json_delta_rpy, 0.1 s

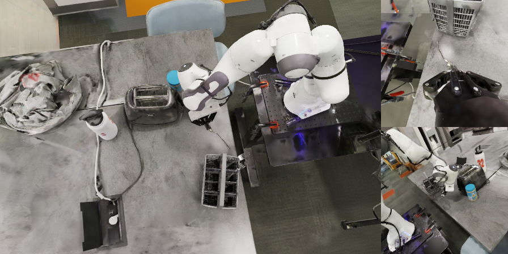R 457 52 42, -20 55 -81, 98 17 -13, 5. Camera 602 407 1423, -5 -26 -97, -98 17 0

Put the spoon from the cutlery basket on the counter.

{"arm": {"position": {"x": -0.2, "y": 0.1, "z": -0.4}, "grip": 0.00}}
